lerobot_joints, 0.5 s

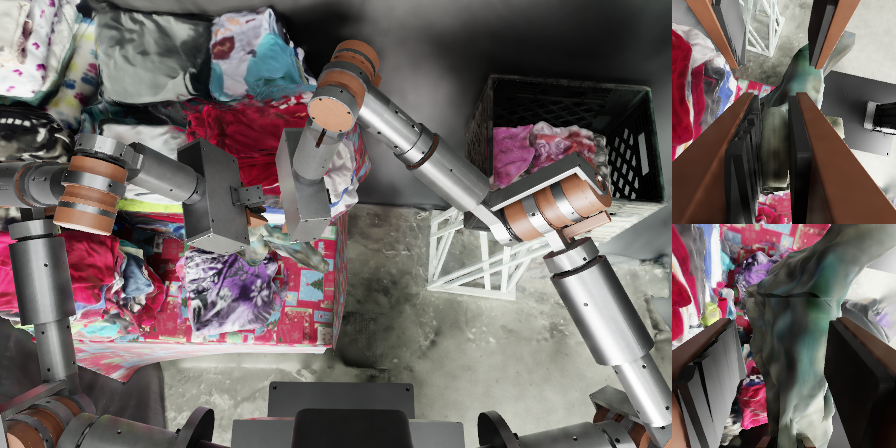R joints 16 106 43 -39 79 111 149, 352 96 532, -6 26 -96, -98 -20 1, 35. L joints -21 68 -33 -101 -109 98 -25, 341 145 554, 10 -43 -90, -98 -22 0, 10. Camera 54 13 1268, 36 1 -93, 1 -100 0
{"right_j1.pos": 15.6, "right_j2.pos": 105.8, "right_j3.pos": 42.9, "right_j4.pos": -39.0, "right_j5.pos": 78.9, "right_j6.pos": 110.8, "right_j7.pos": 148.9, "right_grip.pos": 49, "left_j1.pos": -21.2, "left_j2.pos": 67.5, "left_j3.pos": -33.5, "left_j4.pos": -101.4, "left_j5.pos": -109.4, "left_j6.pos": 98.3, "left_j7.pos": -25.1, "left_grip.pos": 14}

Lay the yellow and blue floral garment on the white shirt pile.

{"right_j1.pos": 14.6, "right_j2.pos": 100.7, "right_j3.pos": 42.9, "right_j4.pos": -45.5, "right_j5.pos": 80.6, "right_j6.pos": 113.3, "right_j7.pos": 152.4, "right_grip.pos": 70, "left_j1.pos": -21.4, "left_j2.pos": 66.3, "left_j3.pos": -34.3, "left_j4.pos": -101.1, "left_j5.pos": -110.2, "left_j6.pos": 99.3, "left_j7.pos": -22.9, "left_grip.pos": 0}
